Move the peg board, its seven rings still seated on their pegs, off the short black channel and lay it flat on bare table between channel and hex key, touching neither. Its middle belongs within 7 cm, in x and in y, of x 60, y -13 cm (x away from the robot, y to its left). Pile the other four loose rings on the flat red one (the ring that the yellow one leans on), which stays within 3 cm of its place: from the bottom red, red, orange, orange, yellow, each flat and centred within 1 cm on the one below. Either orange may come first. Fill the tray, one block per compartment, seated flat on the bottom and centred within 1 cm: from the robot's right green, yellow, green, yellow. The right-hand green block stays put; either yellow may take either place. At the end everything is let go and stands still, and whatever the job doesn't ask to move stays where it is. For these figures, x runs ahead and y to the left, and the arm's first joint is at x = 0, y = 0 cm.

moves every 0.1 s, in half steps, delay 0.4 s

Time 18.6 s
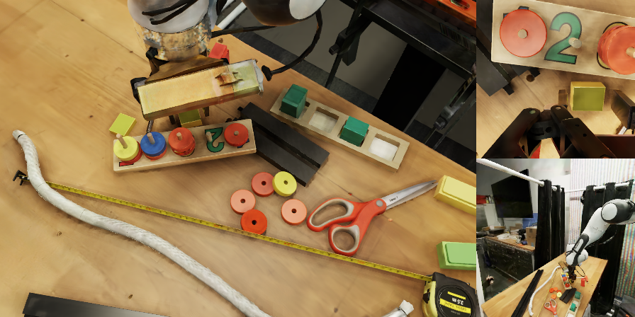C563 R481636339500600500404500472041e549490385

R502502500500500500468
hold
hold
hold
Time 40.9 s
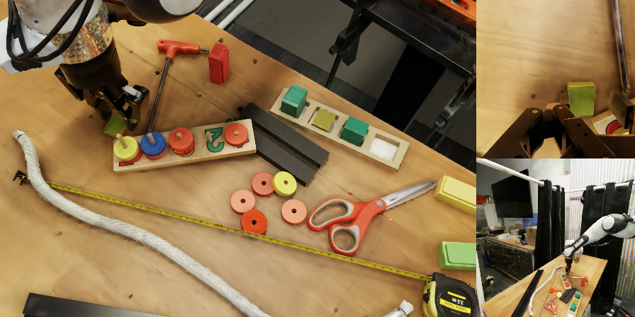C563 R454636337504600499591496459042e535509396

R488504504504500506500
R490504504504500506500
R492504502
R496502500502500504460
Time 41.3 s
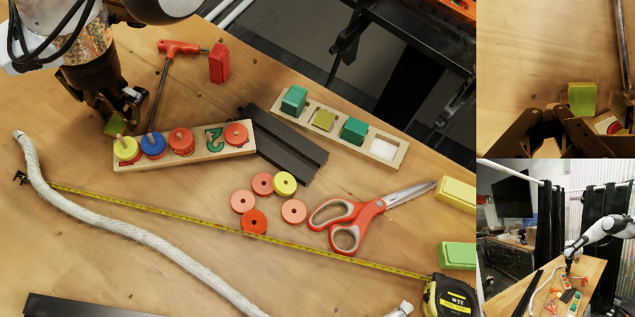C563 R453637337504600499591496459042e535510396

R498500500502500502460
R498500502502500502462
R500500502500502500471
R500500502500502500473
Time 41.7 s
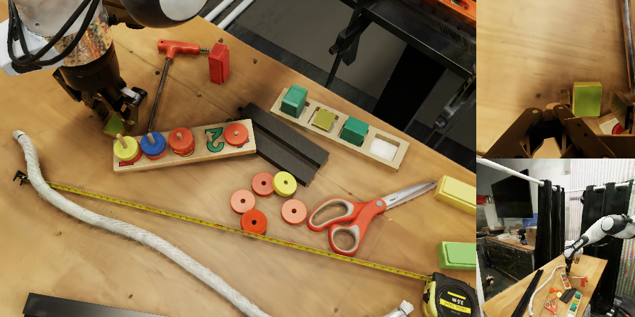C563 R452637338502600499591498459042e535510395

R502500500500502500473
R502500500500502500473
hold
hold
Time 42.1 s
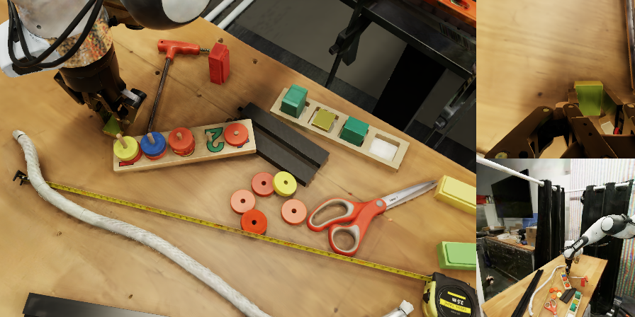C563 R452637338500600500592500460027e535510395

hold
hold
R512476506502500496490
R522454513506498494490
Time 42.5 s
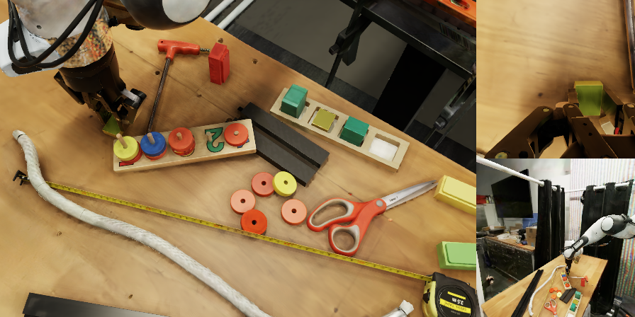C563 R452637338500600500591500460027e535510395

R534418513506502494490
R548386512506508494490
R594380499502526498490
R638388489498544500490
R687416489496562498490
R714438496498572498490
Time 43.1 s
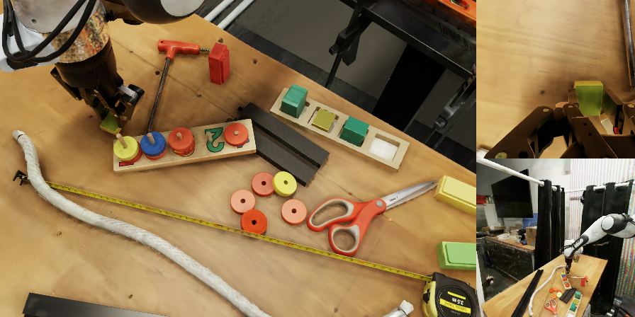C563 R451634338500600501591500459027e536507395

R726456504500582498490
R726464512500590498490
R720470516500598498490
R716472516500602500490
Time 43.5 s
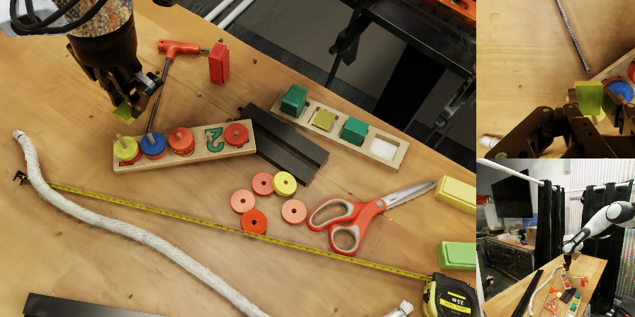C563 R465621333499600500580501440027e544492394

R710476516500602500490
R706480511500602500490
R702486509500598500490
R698490509500594500490
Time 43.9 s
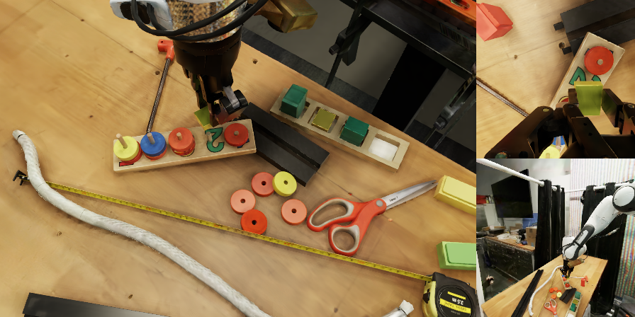C563 R491619330500600500552500415027e556479392

R692500507500588500490
R688510507498580500490
R666534516502564498490
R643554527504550496490
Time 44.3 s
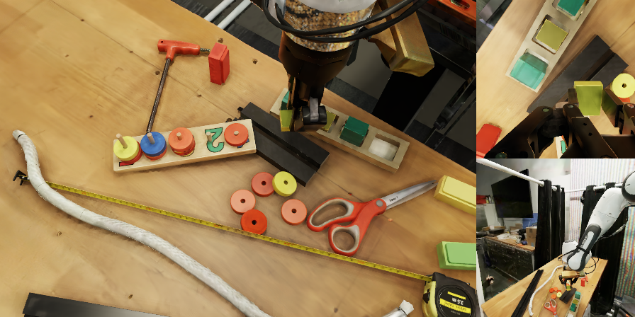C563 R524619327500600500498500400027e572469387

R580548515502534498490
R524538493498522502490
R492522488498512502490
R484512491500506502490
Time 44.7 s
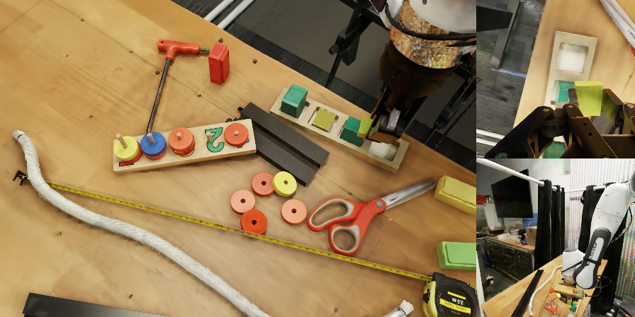C563 R551623325500600500462500408027e582466382

R488504496
R494502498
hold
hold
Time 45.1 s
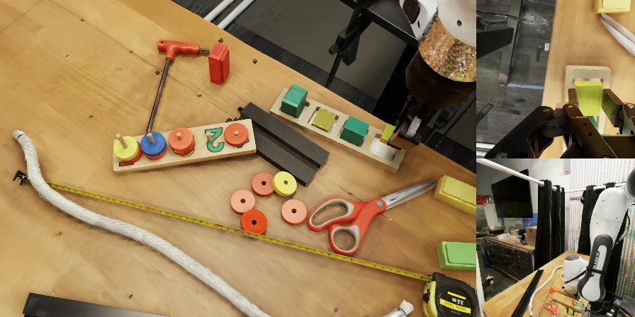C563 R558629325500600499451500413027e583468378

R500510500
R500518500
R500518500
R500514500
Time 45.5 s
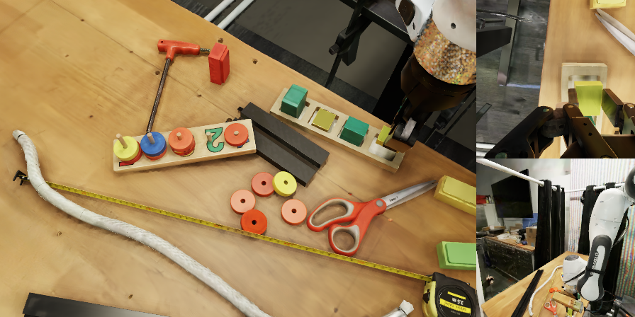C563 R557629325500600499450499413027e582469377

R498508498
hold
hold
hold
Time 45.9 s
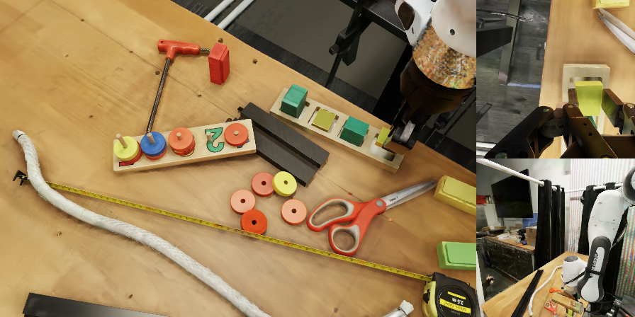C563 R557630325500600500450500413027e582469376

hold
hold
hold
R500504502
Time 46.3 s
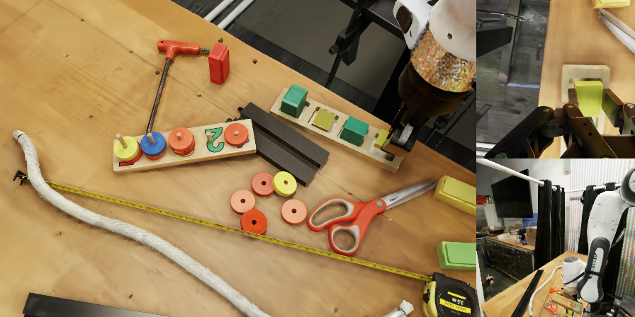C563 R557631325500600500450500413027e582470375

R498508502
R498512502
R498512500500502500490
R498510500
R500506498
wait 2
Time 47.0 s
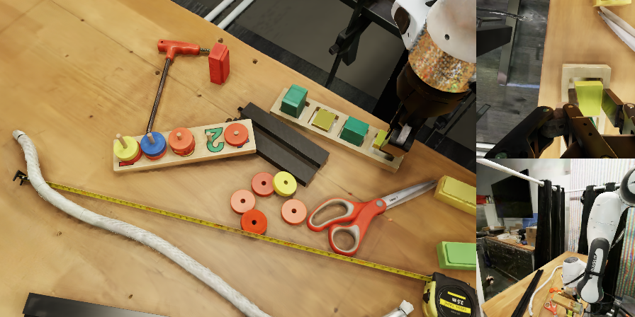C563 R557632325500600500450500413027e581471374

hold
hold
hold
hold
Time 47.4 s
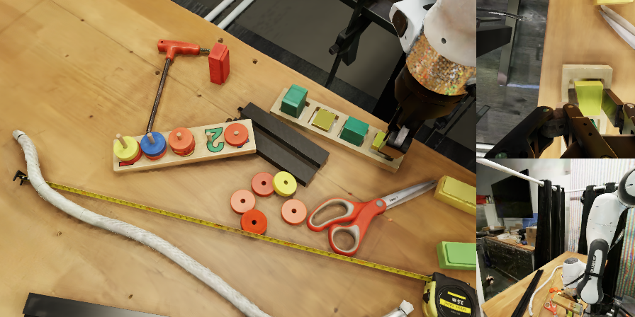C563 R557633325500600500450500414027e581471374

R500504500
R500508500
R500512500
R500514500
R500510500
R500506500
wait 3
R500498500498500500514
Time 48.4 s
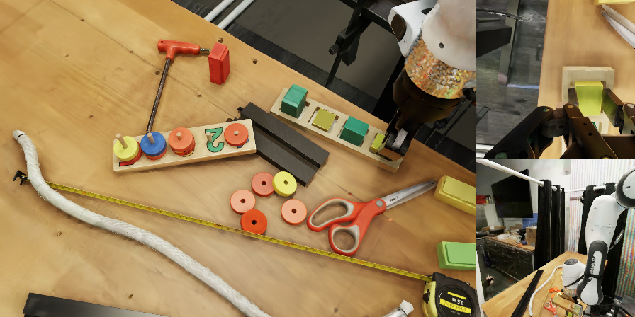C563 R557635325500600500449500414027e580472372

R500498500500500500514
R500496502500500500514
R498494502500500500508
R503478516504498498500
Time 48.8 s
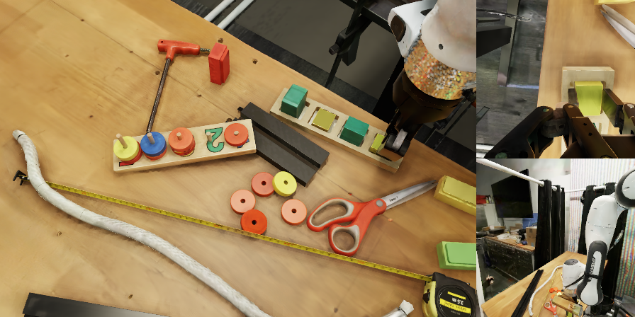C563 R557635325500600500450500414027e580473372

R509460530506498498500
R461430517504490498507
R412402501502484500507
R368414507502470496514
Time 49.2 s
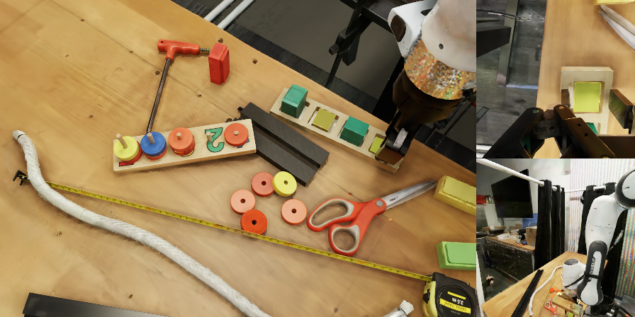C563 R557635325500600500450500414041e580472372

R343440518504462490510
R333466520507454486519
R329484512505448484512
R324498498501446484519
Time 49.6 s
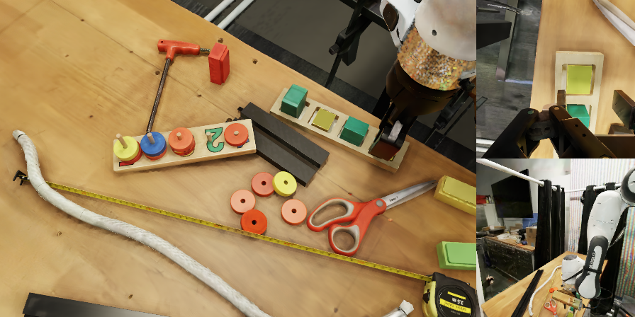C563 R550628325499600501453500412049e580470377

R322508486499444482510
R321520482499446482508
R319528477497450482500
R341540476497458484500
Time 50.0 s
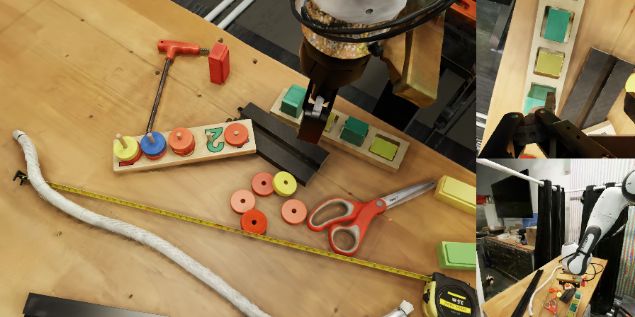C563 R526621329499600503470503405068e574469384

R365548475497466484500
R405552469492476488500
R435548464490482494500
R467532467492488494500
